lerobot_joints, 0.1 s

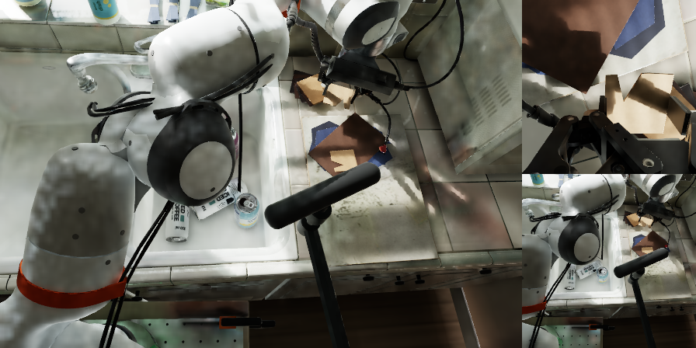R joints -17 50 -42 -60 31 99 -36, 570 -489 66, -3 -1 -100, 30 95 -1, 66. Camera 29 -212 740, 42 -11 -90, -1 -99 11
{"j1.pos": -16.8, "j2.pos": 50.2, "j3.pos": -42.2, "j4.pos": -59.7, "j5.pos": 31.3, "j6.pos": 98.9, "j7.pos": -35.9, "grip.pos": 75}

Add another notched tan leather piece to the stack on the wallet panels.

{"j1.pos": -17.6, "j2.pos": 54.5, "j3.pos": -42.7, "j4.pos": -51.1, "j5.pos": 35.3, "j6.pos": 96.3, "j7.pos": -13.4, "grip.pos": 64}
